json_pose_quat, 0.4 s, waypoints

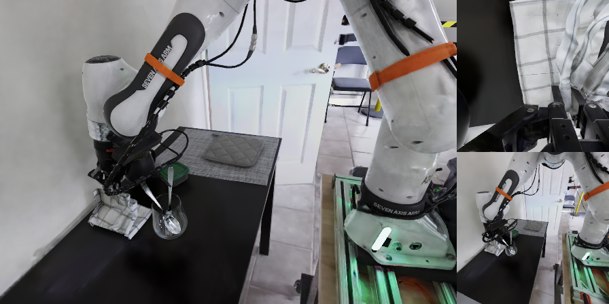R 669 100 106, 17 8 -98, 11 99 10, 9. Camera 190 518 552, 28 -80 -53, -95 -31 -3
{"arm": {"position": [0.669, 0.100, 0.106], "rotation": [0.082, 0.058, 0.994, 0.044], "gripper": 0.009}}

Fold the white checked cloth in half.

{"arm": {"position": [0.655, 0.089, 0.096], "rotation": [0.085, 0.055, 0.992, 0.070], "gripper": 0.000}}
